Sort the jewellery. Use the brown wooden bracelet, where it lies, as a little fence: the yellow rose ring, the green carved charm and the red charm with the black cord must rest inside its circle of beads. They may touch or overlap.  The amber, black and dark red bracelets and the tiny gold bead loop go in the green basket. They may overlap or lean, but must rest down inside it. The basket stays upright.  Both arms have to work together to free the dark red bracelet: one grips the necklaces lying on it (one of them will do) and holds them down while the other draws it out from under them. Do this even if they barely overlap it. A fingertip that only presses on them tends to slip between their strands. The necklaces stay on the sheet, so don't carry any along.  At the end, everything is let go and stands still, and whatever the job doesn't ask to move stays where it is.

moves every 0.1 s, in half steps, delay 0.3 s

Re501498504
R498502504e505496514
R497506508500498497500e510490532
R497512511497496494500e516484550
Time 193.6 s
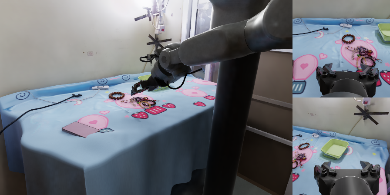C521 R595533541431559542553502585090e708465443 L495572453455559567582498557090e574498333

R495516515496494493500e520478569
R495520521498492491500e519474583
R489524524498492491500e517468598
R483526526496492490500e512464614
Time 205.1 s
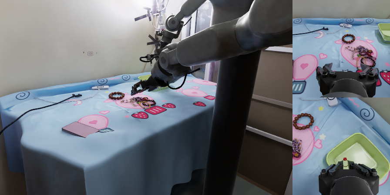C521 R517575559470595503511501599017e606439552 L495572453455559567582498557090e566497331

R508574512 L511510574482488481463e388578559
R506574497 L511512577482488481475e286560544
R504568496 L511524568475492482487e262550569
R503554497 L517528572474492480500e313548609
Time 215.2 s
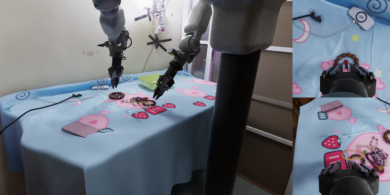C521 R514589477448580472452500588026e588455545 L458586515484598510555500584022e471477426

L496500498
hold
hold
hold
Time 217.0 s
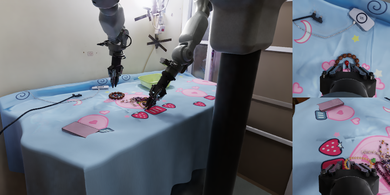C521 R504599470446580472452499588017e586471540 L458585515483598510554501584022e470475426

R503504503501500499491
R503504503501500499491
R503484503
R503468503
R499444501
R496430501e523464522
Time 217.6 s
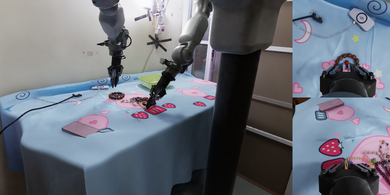C521 R505599470447580472452500588009e587471541 L458585515483598510554501584022e470475426

R494450500e521478516
R493478501
R499496501
hold
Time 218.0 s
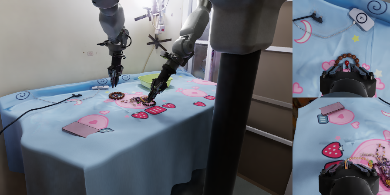C521 R505590470448580472452500588009e589466543 L458585515483598510554501584022e470475426

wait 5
R505490526499504499491
R511482550497508497491
R513478570496512496491
R514478571497512494491
R515478573499512496491 Le497484506
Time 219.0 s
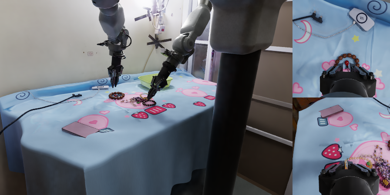C521 R506587472447580472453500588009e592464545 L458585515483598510554501584022e470475426

R515476570499512496491 Le495482507
R517478572497512494491 L497496500
R517478572497512494491
R517480574497512494491
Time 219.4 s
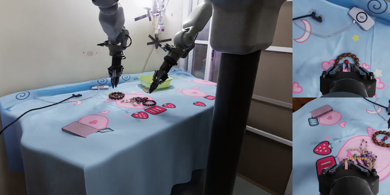C521 R508583485448581474461504592009e600458549 L458585514484598510554500584022e470474426

R518482573497512494491
R517486574499512496491
R516488577499512496491
R519492577497512494491
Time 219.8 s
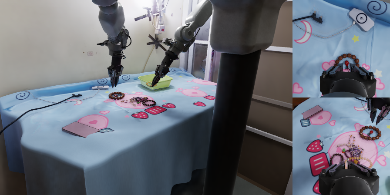C521 R512579498449583476468507594009e608452552 L458585515483598510554501584022e470473427

R518492579497514494491 Le498488507
R516494580497514494491 Le498486507
R518496579497512494491
R518498579497512494491 L514502492500486494500
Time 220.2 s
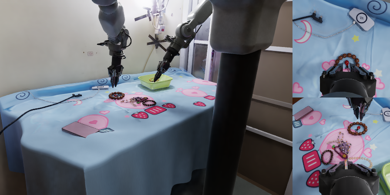C521 R515576512451584478475510596009e615448554 L458585514484598510554500584022e469473427

R518500579497514494491 L528504480500472492500
R518500579499514496491 L532506470500466489500
R519500577500512494491 L535506470500466489500e500536462
R521500576499512493491 L534506472500466489500e505544458
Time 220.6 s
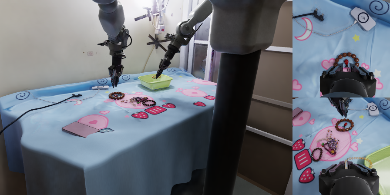C521 R518575526452586480484514598009e620446554 L459585514485598509548499587022e469472426

R516500577497514494491 L541508473502464487500
R516500577497514494491 L538506473502464487500
R519502577497512494491 L537504472500464489500
R517512574497512494491 L537504472500464489500e515546457
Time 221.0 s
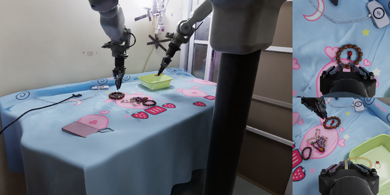C521 R521575540454587483492515599009e623444554 L466586508490599506525496597022e469478419

R518524573497514494491 L537506472500466489500e519556453
R515548549499510496491 L542508472501464486500
R512566527 L538504473500464489500
R507572505 L536504475500464489500
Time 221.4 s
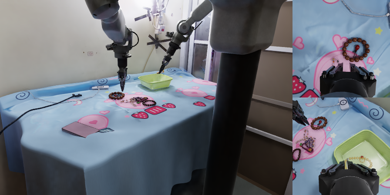C521 R524576554456588485502518598009e624445554 L473587502496600505498495600022e470484412

R506570497 L539506472500466489500e523544454
R503558494 L538506473500466489500e530552450
R503546494 L542506472502464487500
R500524497500498500514 L538504473502464487500
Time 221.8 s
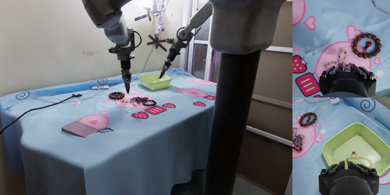C521 R526586560456589486505518598009e620451554 L480587497502600505472495596022e473491404

R500510497500498500508 L538504473500466489500
R499486499500500500506 L538504476502466490500e542546457
R499466499 L538504476502468490500e552554453
R500452500 L532506484500482492500
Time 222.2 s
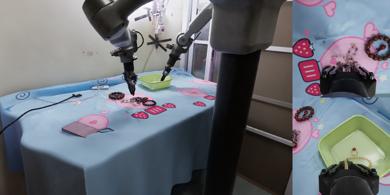C521 R526593560457589486505518598013e618455553 L487588491509599508448498585022e478499395

R500450503 L514500498
R500458503 L504498504
R500474503 L504500504e517516501
R501480501 L506500503e520520501
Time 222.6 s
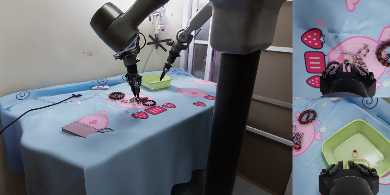C521 R526587559457589486504518598017e620451554 L492589487512599510434501575022e485505388

R503482500 L510502502
R503480500
R503484500
R503486500
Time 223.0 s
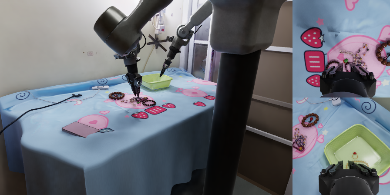C521 R526581559457589486504518598017e622448554 L493589488512599510434501575022e487507388

R503488500
R501488501 Le513512499
R501490501 Le513512499
R503496500
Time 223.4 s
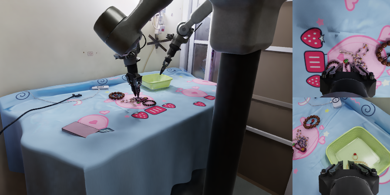C521 R526578559457589486504518598017e624446554 L492589488512599510434501575022e487507388

hold
hold
hold
hold
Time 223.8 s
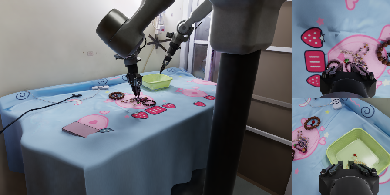C521 R526576560456589486504518598017e624444554 L493589488512599510434501575022e488509388

hold
hold
hold
L501514501500490500500
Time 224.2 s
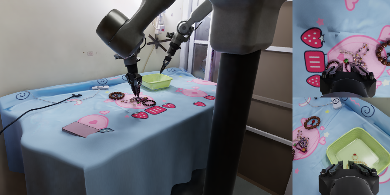C521 R526576560457589486505518598017e624444554 L492589488512599510434501575022e489509388

L503528503500482500500
L504538502500484500500
L501536501500488500500
L500530503500494500500
L501526501e524518505
L500518500e521516505
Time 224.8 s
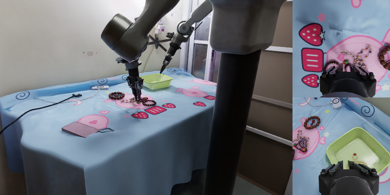C521 R526576559457589486505518598017e624444554 L493594488511599511427500569022e492512388

L504512499
L497506500
L499506499
L499506499500500500494
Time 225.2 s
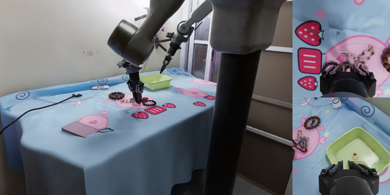C521 R526576559457589486505518598017e624444554 L494598489511599512426500568022e495514389

L499506499499500501494
L500506497497498500489
L502506496499498499490
L502504496499500499492
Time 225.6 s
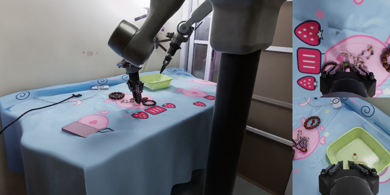C521 R526576559457589486505518598017e624444554 L493599489511599512426500568018e495515389

L502504496499500499493
L502504496499500499495
L500504494499500501495
L502486496499500501504
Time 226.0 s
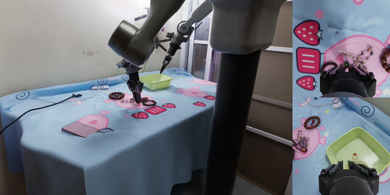C521 R526576559457589486505518598017e624444554 L493599490511599512426500567013e495515389

L502468496
L499444501
L494428508
L495450510
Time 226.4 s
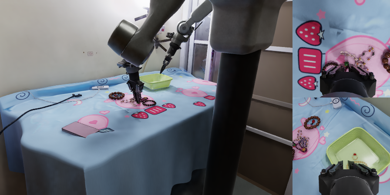C521 R526576559457589486505518598017e624444554 L494598488511599510426501567013e495514389

L495478510
L497494503
L497494503
L497494503
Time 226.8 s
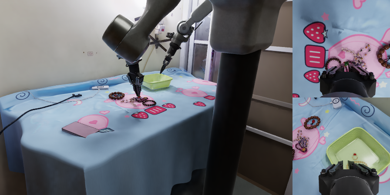C521 R526576559457589486505518598017e624444554 L494589489511599511426501567013e492512388

L497494503
L497496503
L497498503
L497498503
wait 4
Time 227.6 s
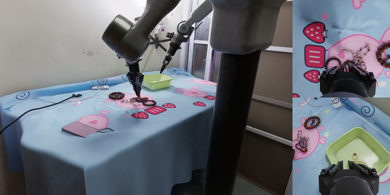C521 R526576559457589486505518598017e624444554 L494588489511599511426501567013e492512388

R494500473501500499507 L478498515503500500500
R488500446504500496507 L456498529506500503500
R481496423503498494505 L439496540507500505500
R475492420503496497500 L440498538506500503500
R475494420503496497500 L439498540506498503500
R479496421503498497500 L439498540507498505500
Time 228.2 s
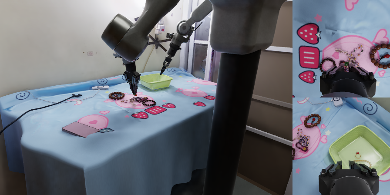C521 R526577554459590489506515599022e624444554 L488588493509599514426498568013e491511390

R478498420504498496500e459492497 L442498540507500505500
R481502417504498496500e452492495 L440500538506500503500
R478502417504496496500 L442508537506498503500
R481504420504496496500 L442516537507498505500
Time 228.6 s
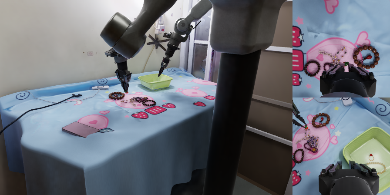C521 R522577540461592492507512599023e619444554 L476587501506598518427492567013e489510396

R479508418504496496500 L465538521
R480512416503498497500 L484554509
R480516416503498497500 L499554499
R481518417503496497500 L502544496
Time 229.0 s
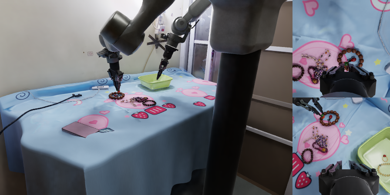C521 R519578526465593495507507599023e610444553 L464589508503597523427486567013e488509403

R479520418503496497500 L503526497499500499514
R481522420503498497500 L506512497499500499508e511508506
R482526419502498496500 L506492500500500500505e506506500
R484526423502498496500e439532472 L506480500
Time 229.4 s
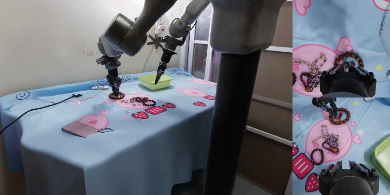C521 R516581513467594499507504600023e601449550 L462597509503597523426486566014e490510406

R485518448 L501482501
R486514458501498499500 L500478500
R487514465 L501472499
R486512461501498499500 L500468503
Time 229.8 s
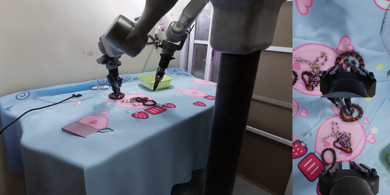C521 R514586499470595501507502600023e590455546 L463595509503597523426487566022e491511406

R490510468e489534488 L500474503
R491506481e502532496 L501480501
R496504490 L500482500
L501484501
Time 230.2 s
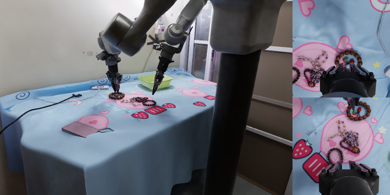C521 R512588493471596502506500600023e585458543 L463590509503597523426487566022e490510405

R496498501 L501484501
R496498501 L501484501
Re513518502 L500484500
Re514520503 L500488500
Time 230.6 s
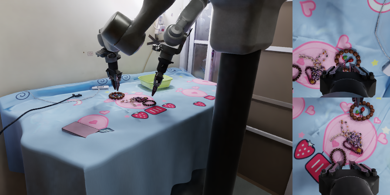C521 R512589491471596502506500600023e586461543 L463587509503597523426487566022e489509404

L500494500
hold
hold
hold
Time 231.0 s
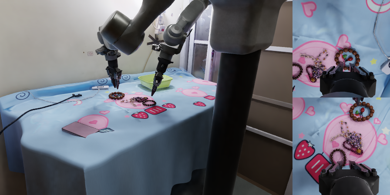C521 R512589491471596502506500600023e587463543 L463585509503597523426487566022e488509404

hold
hold
hold
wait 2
R496516501501498501500
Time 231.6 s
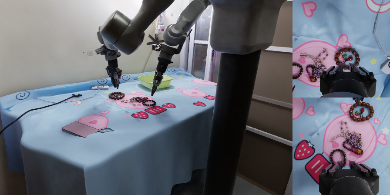C521 R511589491471596502506500600023e587464543 L463585509503597523426487566022e488509404

R491532502
R492540497500496500500
R493540495
R494532497500496497500
R494526497
R494516497e506524495
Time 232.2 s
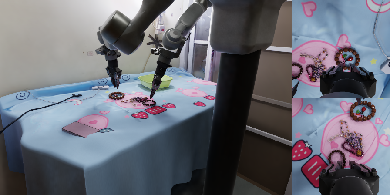C521 R510594492470595502504499600023e586467542 L463585509503597523426487566021e488509404

R499512496e511524498
R500510494
R499508499
R500506500500500500476
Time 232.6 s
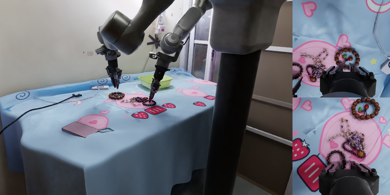C521 R508598492471596502502499600023e585470540 L463585509503597523426487566021e488509404

R501504499500500500476
R503504500500500500485
R501502499500498500494
R501502499500500500494
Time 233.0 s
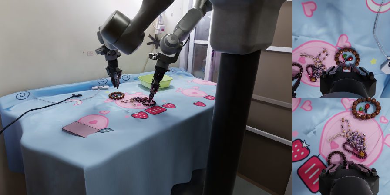C521 R508599492471596501503499600011e586472540 L463585509503597523426487566021e488509404

R501502499500500500494
R503484500
R503466500
R497442500
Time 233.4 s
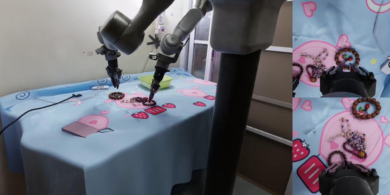C521 R508599492471596501503499600007e586471540 L463585509503597523426487566021e488509404

R493428501
R490450501
R491478502
R496494501
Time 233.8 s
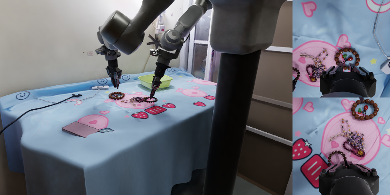C521 R509593492472596502503499600007e587468541 L463585509503597523426487566021e488509404

R497496500
R497496500
R497496500
hold
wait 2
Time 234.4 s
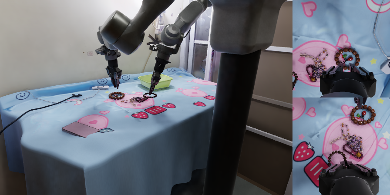C521 R508589492471596502503499600007e587466543 L463585509503597523426487566021e488509404

hold
R502490526500502500494
R502480550500504500494
R501474569500506500494
R503472571500508500494
R501472572501508501494e519450518
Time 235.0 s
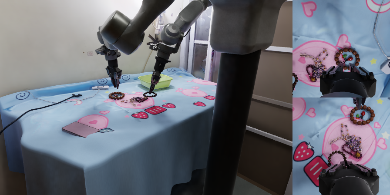C521 R509587494471596501503499600007e589464544 L463585509503597523426487566021e488509404

R501472572501508501494e515444513
R502476577501506501494
R502478577500506500494 Le492492500
R505484582501508499494 Le492492500
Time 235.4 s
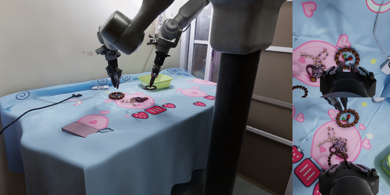C521 R509582507471596502508500600007e594457547 L463585509503597523426487566021e488509404

R502484582503508500494e511458506
R504488581503508500494e506456503
R502488582503506500494
R502492579501506501494
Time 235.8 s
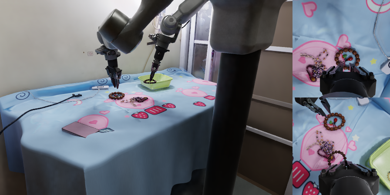C521 R509578520471596503511501599007e598450550 L463584509503597523426487566021e487508403

R506496581503508500494
R506500581501508499494e499472499
R505500579500508500494e492468497
R502496585503508500494
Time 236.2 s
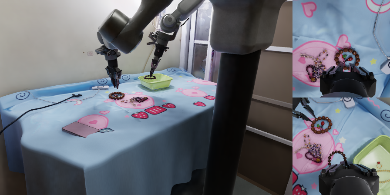C521 R510576534471595505515500599007e600444551 L463585509503597523426487566021e487508403

R502498582503508500494
R504500578503506500494
R506500581501508499494e490484495
R508502580501508499494e483484494
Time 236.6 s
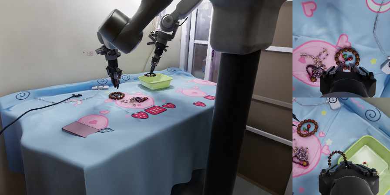C521 R510575549471596506520500598007e600440550 L463585509503597523426487566021e487508403

R502500582503506500494
R501514572503506500494
R504530570501506499494
R508556541e465530489
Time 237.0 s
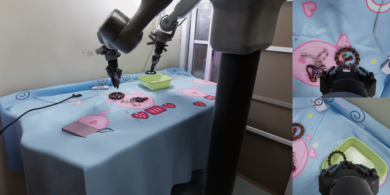C521 R511575563472596507525500597007e599439550 L463585509503597523426487566021e487508403

R505570526e460538486
R505574506
R503570500
R503556497
